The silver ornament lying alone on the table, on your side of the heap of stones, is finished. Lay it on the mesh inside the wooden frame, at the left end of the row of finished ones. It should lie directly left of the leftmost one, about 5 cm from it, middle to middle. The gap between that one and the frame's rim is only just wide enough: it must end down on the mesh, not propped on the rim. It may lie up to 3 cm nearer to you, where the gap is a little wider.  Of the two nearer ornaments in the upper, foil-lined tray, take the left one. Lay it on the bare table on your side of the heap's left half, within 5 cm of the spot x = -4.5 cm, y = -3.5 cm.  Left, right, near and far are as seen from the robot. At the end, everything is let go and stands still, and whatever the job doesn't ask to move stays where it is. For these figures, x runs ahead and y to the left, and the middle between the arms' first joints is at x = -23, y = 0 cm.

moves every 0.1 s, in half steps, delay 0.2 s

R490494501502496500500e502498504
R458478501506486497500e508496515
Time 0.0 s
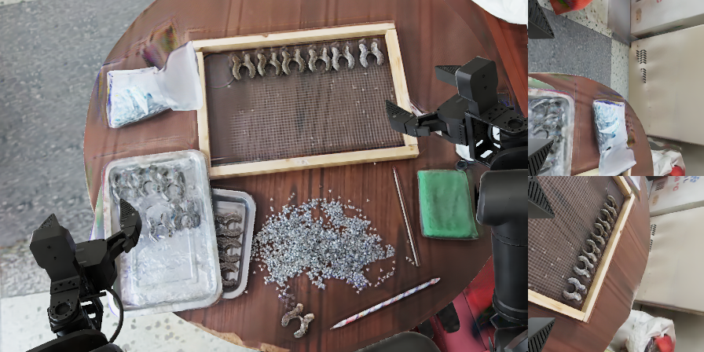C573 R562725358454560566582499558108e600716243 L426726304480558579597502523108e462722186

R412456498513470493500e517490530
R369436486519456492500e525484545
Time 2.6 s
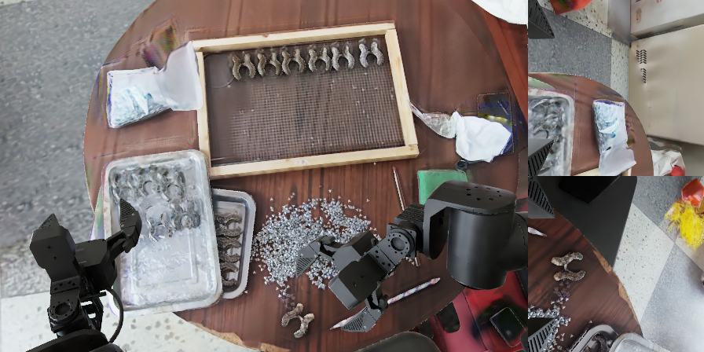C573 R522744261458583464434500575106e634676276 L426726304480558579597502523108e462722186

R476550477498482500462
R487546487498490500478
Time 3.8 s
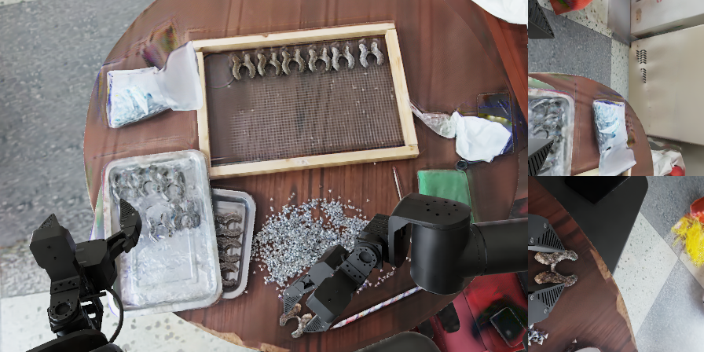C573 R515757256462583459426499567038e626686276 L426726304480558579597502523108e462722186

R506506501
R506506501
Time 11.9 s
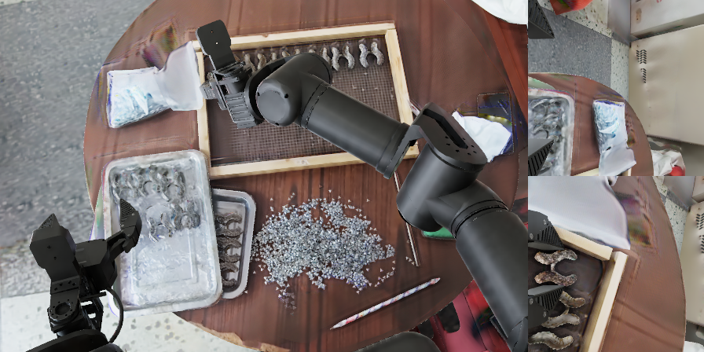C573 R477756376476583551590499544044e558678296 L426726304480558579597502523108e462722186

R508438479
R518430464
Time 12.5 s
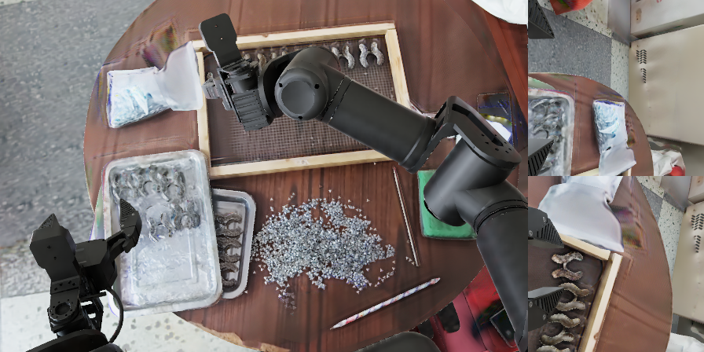C573 R482740368476583551590499544056e569680299 L426726304480558579597502523108e462722186

R502506496
R498506496
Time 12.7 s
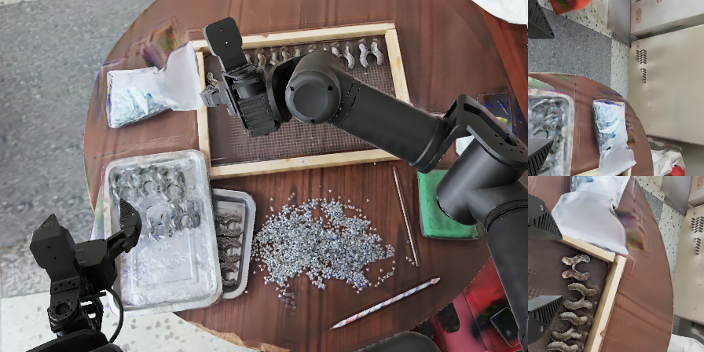C573 R483738365475583551590500544070e573680299 L426726304480558579597502523108e462722186

R500506496
R500506496
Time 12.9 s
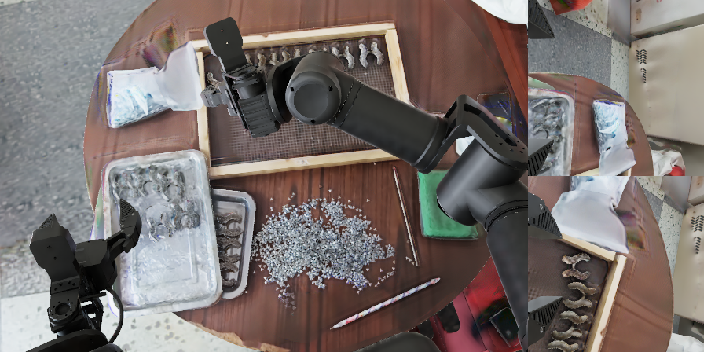C573 R483738365475583551590500544070e573680299 L426726304480558579597502523108e462722186

R500504498
hold
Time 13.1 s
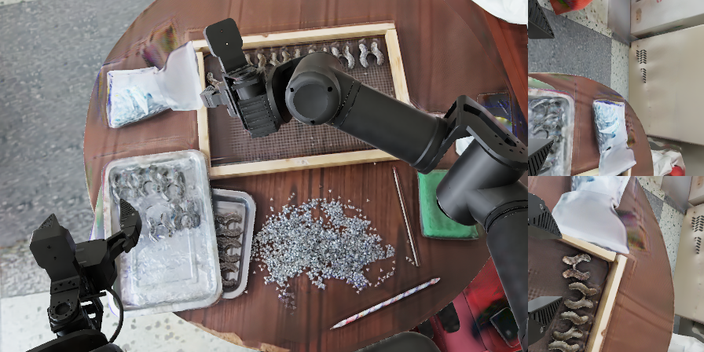C573 R483738365475583550590500544070e573680299 L426726304480558579597502523108e462722186

hold
L530516481494504497462
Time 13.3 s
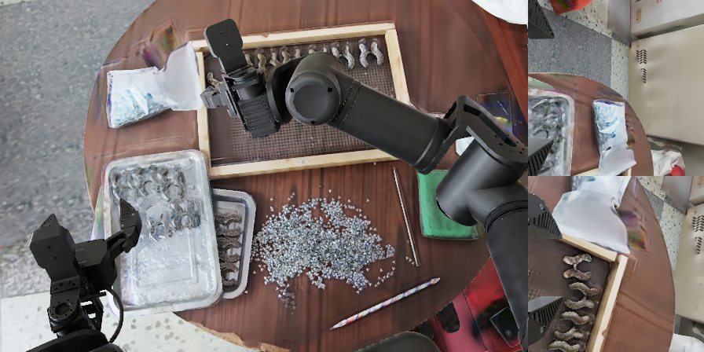C573 R483739365475583550590500544070e573680299 L426726304480558579597502523108e462722186

L560532462491510493462
L582544451487514493466
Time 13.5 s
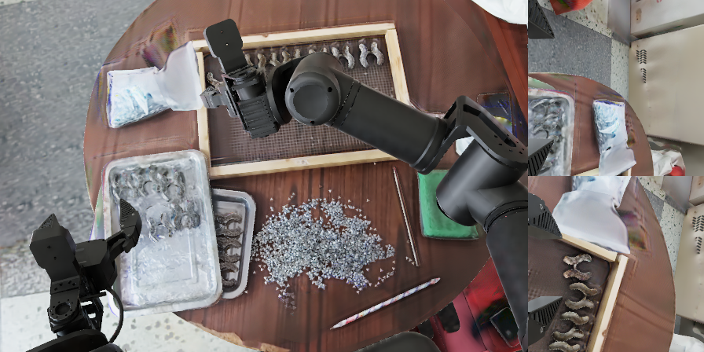C573 R483739365475583550590500544070e573680299 L427727303480559579597502523106e462722185

L586548445484514496479
L584544447484512498495
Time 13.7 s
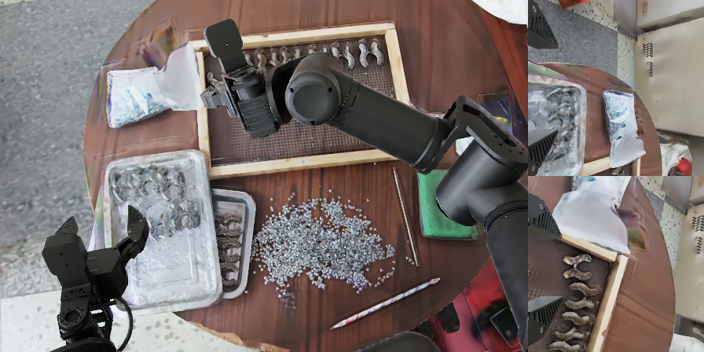C573 R483739365475583550590500544070e573680299 L433730299485562577598500519084e463721181

L578540452486512498500
L545522473492508499500
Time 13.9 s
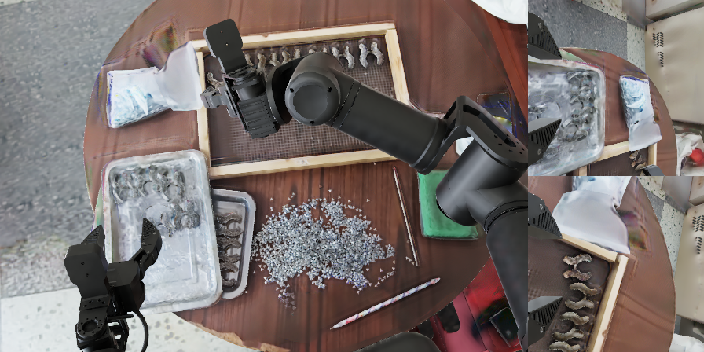C573 R483739365475583550590500544070e573680299 L442735294489566574599500515071e465721177

L515510488
L500500498
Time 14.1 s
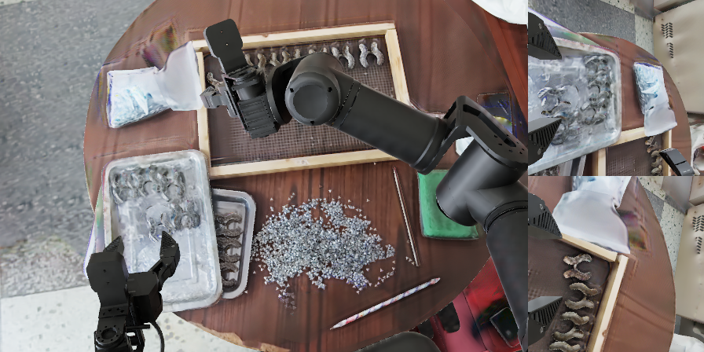C573 R483739365475583550590500544070e573680299 L448738290492569572599500511070e466720173

hold
hold
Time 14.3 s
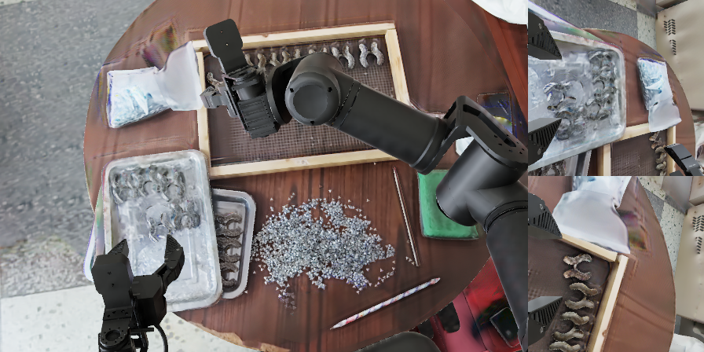C573 R483739365475583550590500544070e573680299 L449739289492570571599500511070e466720172

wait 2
L496516518500500500460
L494530534500502500460
L494544534500502500466
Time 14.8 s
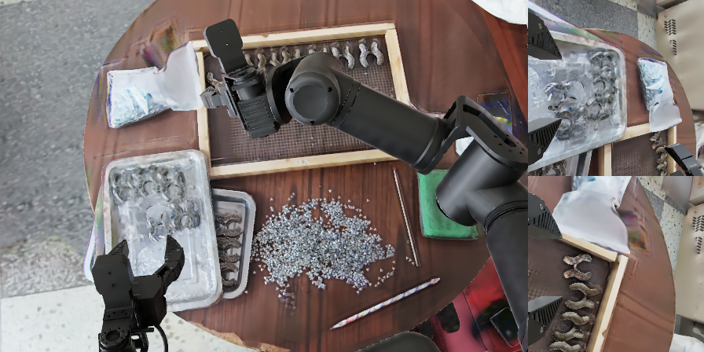C573 R483739365475583550590500544070e573680299 L449739290492570571599500511067e466720173

L495548528500502500484
L499548512498502498495
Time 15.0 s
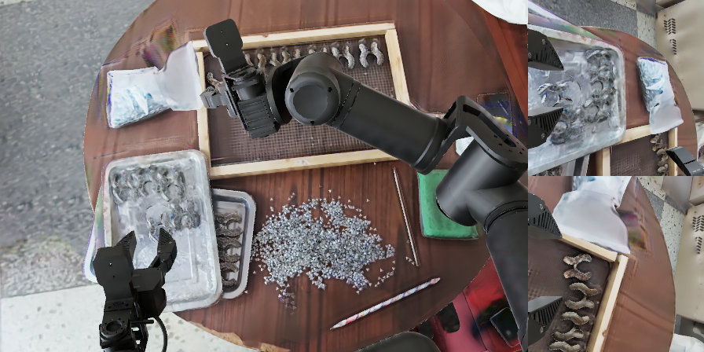C573 R483739365475583550590500544070e573680299 L448742293492569572599500510040e466720174

L502542502e488494483
L502530498e484494482
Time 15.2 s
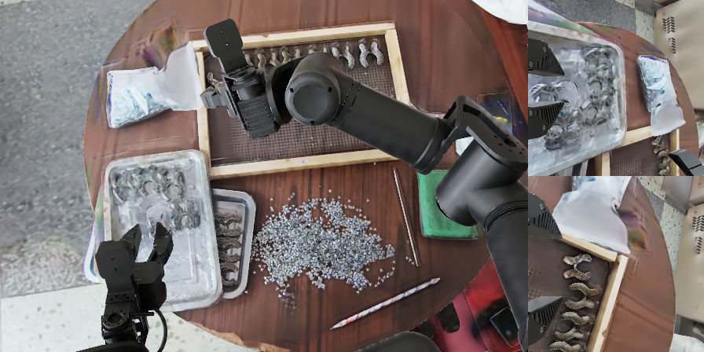C573 R483739365475583550590500544070e573680299 L448746296493569572600501509030e466720174

L492522497
L496512498500500500477
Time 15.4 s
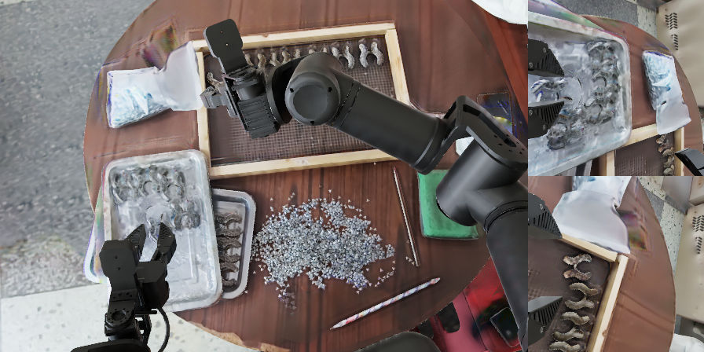C573 R483739365475583550590500544070e573680299 L449750296494569572600500509030e465720173

L498508498500500500477
L498506496498500500483
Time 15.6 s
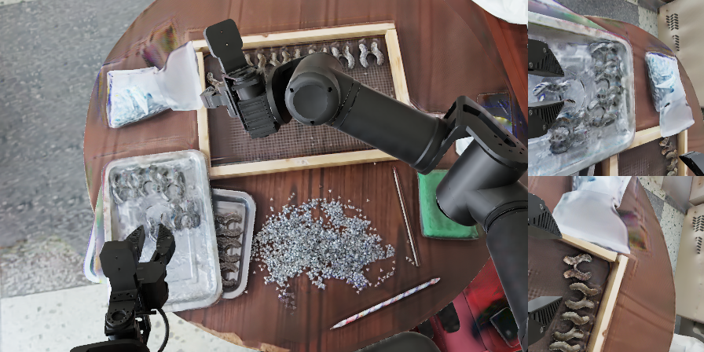C573 R483739365475583550590500544070e573680299 L448751296494569572600500509027e464720172

L498508496498500500493
L498508496498498500493
